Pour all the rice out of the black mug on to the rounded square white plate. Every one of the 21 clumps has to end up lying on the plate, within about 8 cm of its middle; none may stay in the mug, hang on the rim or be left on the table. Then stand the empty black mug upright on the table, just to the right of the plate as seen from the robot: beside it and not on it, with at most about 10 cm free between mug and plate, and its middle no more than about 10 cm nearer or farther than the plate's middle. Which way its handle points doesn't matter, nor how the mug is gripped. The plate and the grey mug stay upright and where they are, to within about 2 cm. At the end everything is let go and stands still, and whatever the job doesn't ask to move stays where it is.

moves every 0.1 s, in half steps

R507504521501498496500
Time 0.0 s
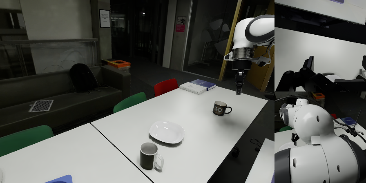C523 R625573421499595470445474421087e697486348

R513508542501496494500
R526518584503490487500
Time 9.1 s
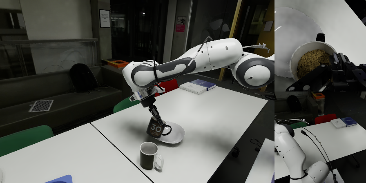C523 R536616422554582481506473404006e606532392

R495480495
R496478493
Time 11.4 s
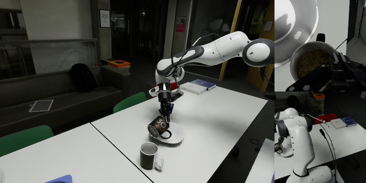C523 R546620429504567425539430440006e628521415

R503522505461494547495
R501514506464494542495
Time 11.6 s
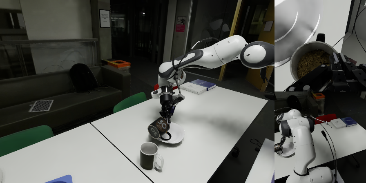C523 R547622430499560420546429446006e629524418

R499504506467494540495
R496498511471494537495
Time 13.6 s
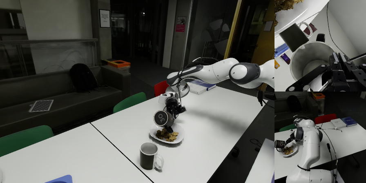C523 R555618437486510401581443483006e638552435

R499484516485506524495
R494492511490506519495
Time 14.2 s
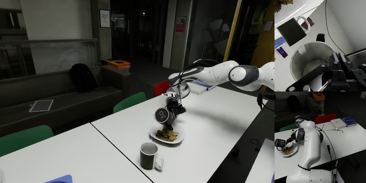C523 R555616439484505401584447484006e639555436

R495498503496502509494
R497500503497502507495
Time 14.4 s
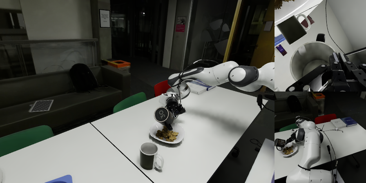C523 R555616439484503401585449484006e639556436

hold
hold
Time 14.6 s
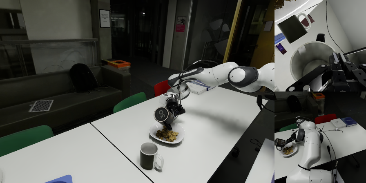C523 R555616439483503401585450484006e639557436

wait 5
R510492508510500490495
R518486517521502481495
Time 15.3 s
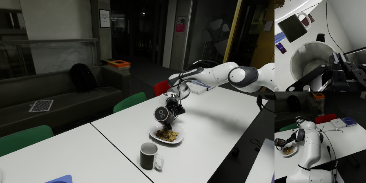C523 R555616440483503402585450484006e639556436

R534478534537504463494
R547474547554504448495
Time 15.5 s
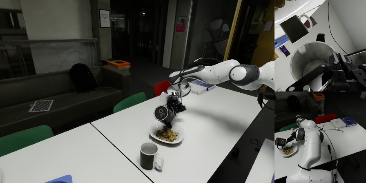C523 R556615443482510402582446479006e640552436

R561470555568504435495
R569470557577502429494
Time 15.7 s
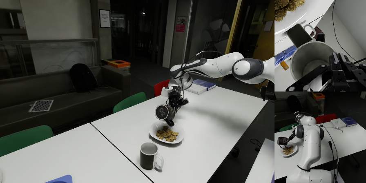C523 R559612448484527405574439470006e641543434

R570474553582502425494
R570482549584500423495
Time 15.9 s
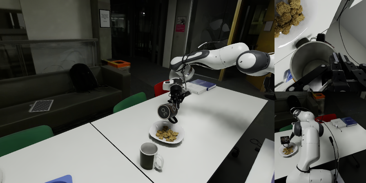C523 R563609453490546412563434458006e640533430

R567492545584500423494
R565498546582498425494
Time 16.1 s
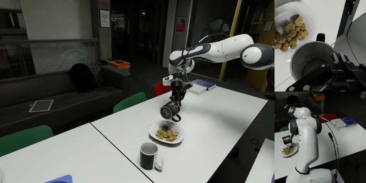C523 R567608456502563422551433446006e638525425

R561506548583498429494
R560508551584498431495
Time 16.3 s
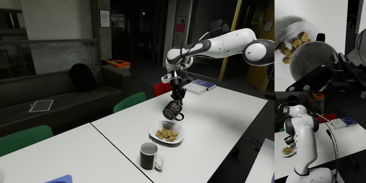C523 R570609459515575436540436435006e635520420

R560514553586496433495
R560514553586494435495
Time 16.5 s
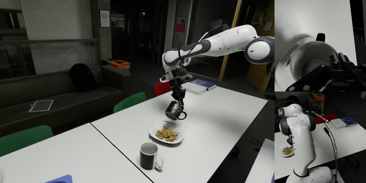C523 R573610462530582452531444424006e632517415

R558520553587492439495
R556524554590490440495
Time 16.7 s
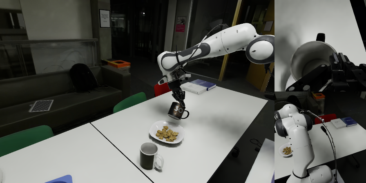C523 R576612465545584469525455414006e628516410

R557536555590486444495
R557544555591484448495
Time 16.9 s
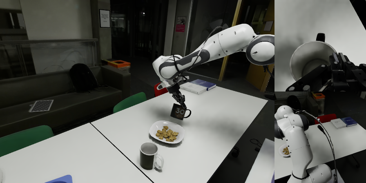C523 R580616468558580488522470407006e625515406

R557564557585482456495
R558582559578482461495
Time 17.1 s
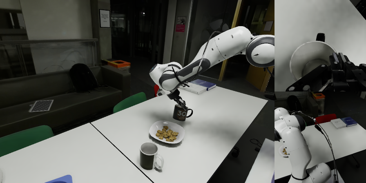C523 R583621471568573505523485404006e621516402

R546590554556486476495
R533590550536490488495
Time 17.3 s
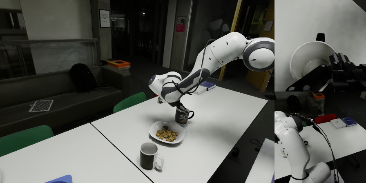C523 R587629472573566515525495403006e618519401

R519560541522492497495
R508530539516494501495
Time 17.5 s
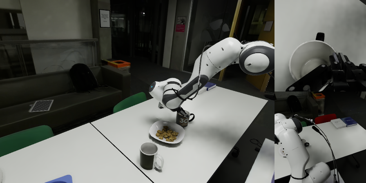C523 R589635474574565517525497403006e616522401

R499506533513494503495
R496504528511494504495
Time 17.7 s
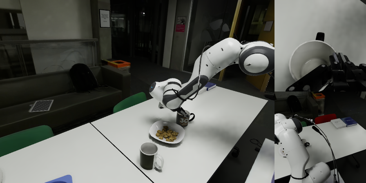C523 R589635474574564518525498403006e616522402

R495504526511494504495
R495504526511494504495
R495504526511494504495
R495504526511494504495
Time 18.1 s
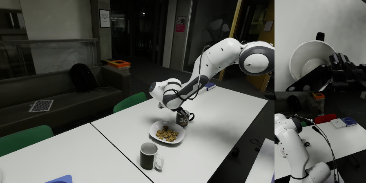C523 R589635475574565519526499403006e616522402

R496504521509494502495
R499504513506496501495
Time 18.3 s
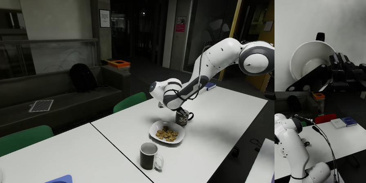C523 R589635477573565521527501404006e616522402

R501504504
hold
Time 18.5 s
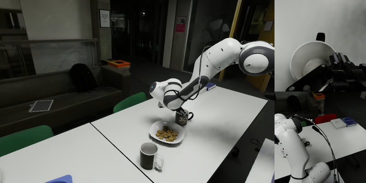C523 R588635478573564523528502404006e616522401

R502504498
R502504498
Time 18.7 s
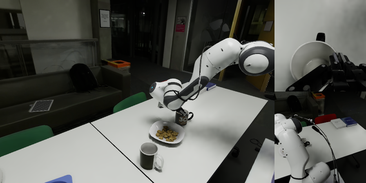C523 R588635478573564523528503404006e616522401

R502504498
R502504498
R502504498
R502504498
R502504498
R502504498
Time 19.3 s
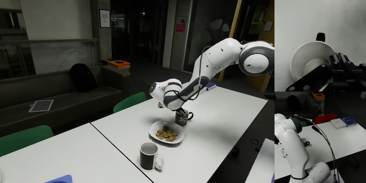C523 R588635478573564523528503404006e616522401

R502502498500500500534
R502502498500500500534
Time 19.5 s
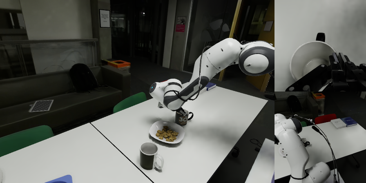C523 R589636478573564523528503404011e616522401

R502502498500500500532
R500492500500500500523
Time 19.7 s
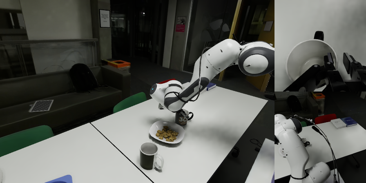C523 R589637477573564523528502404029e616523401

R490458500500500500514
R482430500500500500505
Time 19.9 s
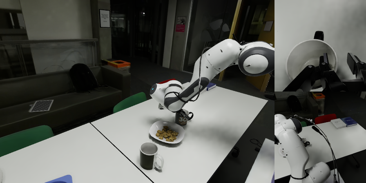C523 R589637477573564523528503404039e616522401

R453396490496510519500
R430370476489520535500
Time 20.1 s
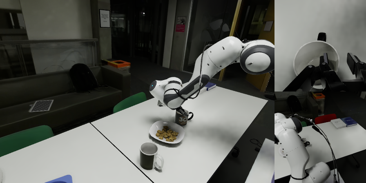C523 R585632478570567523526505404039e617520400

R408366462484532552540
R401374456481536563540
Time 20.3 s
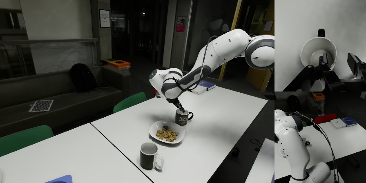C523 R578623476562577517518507402045e621515399

R390386452482538569540
R379400452487538572537
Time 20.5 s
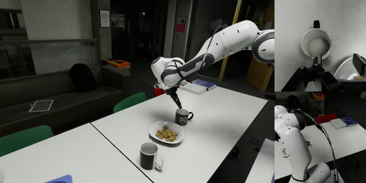C523 R570614473548587508508505400063e625510399

R382418453490534561528
R390430454494528550519
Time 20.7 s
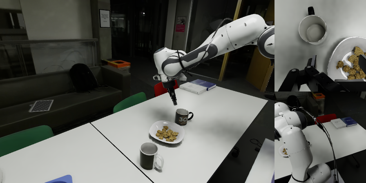C523 R561608471534594504498505400081e628506398

R427456462494518530510
R457476472495510517500
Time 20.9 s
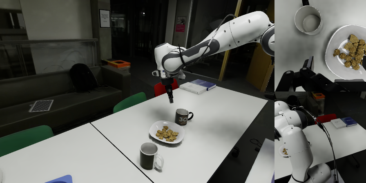C523 R556605469527596503494505400087e629505397

R478488482494504509500
R487492488495502505500
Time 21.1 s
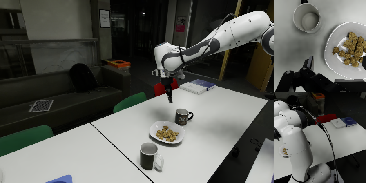C523 R555605469526596503493505400087e629505397

R491492488495502505500
R491492488495502505500
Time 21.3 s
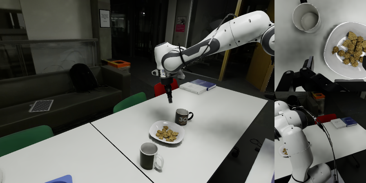C523 R555605468526597502492504400087e630505397

R492492490495502505500
R494492493
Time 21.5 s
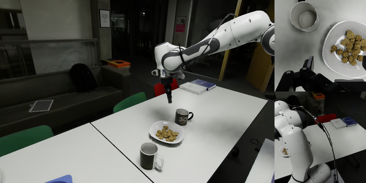C523 R554605467524597501492503400087e630505397

R497492497
R500494498
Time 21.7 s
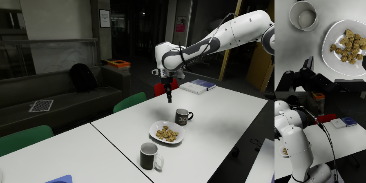C523 R554604467524597500491502400087e630504397

hold
hold
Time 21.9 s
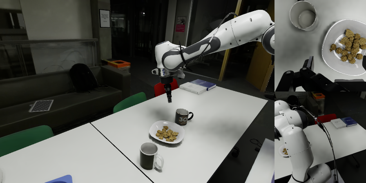C523 R554604467523597500491502400087e630504397

hold
hold
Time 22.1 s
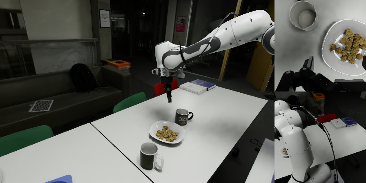C523 R554604467523597500491502400087e630504397

hold
hold
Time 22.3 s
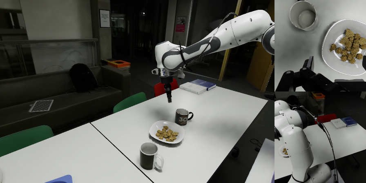C523 R554604467523597500491502400087e630504397

hold
hold
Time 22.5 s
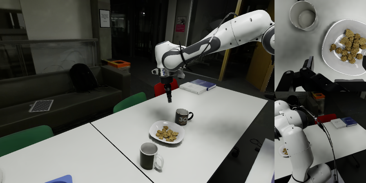C523 R554604467523597500491502400087e630504397

hold
hold
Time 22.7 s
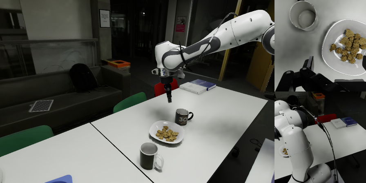C523 R554604467523597500491502400087e630504397

hold
hold
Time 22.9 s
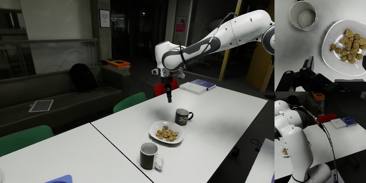C523 R554604467523597500491502400087e630504397

done
